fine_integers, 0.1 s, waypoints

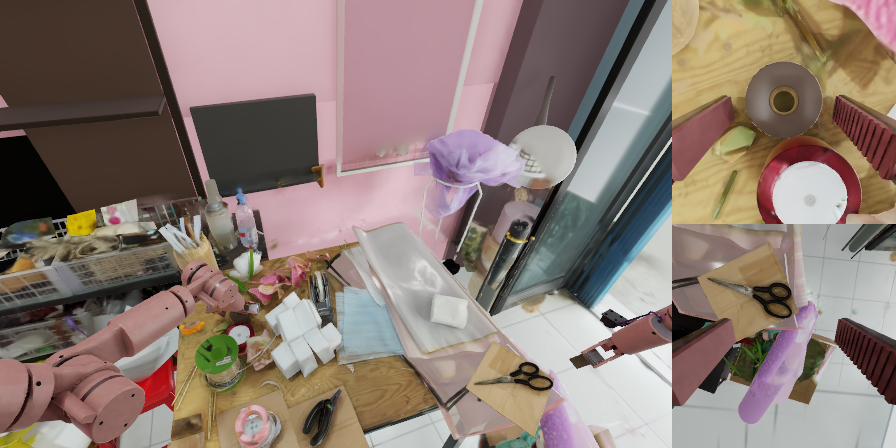R 400 -524 191, 23 10 -97, 40 -92 0, 80. L 619 283 25, 35 -2 -94, -4 -100 0, 81. Base. Camera 57 0 823, 78 0 -63, 0 -100 0
39953,-52395,19120,-29963,-6293,-3847,8048,61864,28258,2494,30817,-645,5645,8100,0,0,0

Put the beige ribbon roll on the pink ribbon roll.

39966,-52423,19146,-29894,-6441,-3885,8140,62197,28235,1820,30796,-574,5632,8124,-61,27,-4
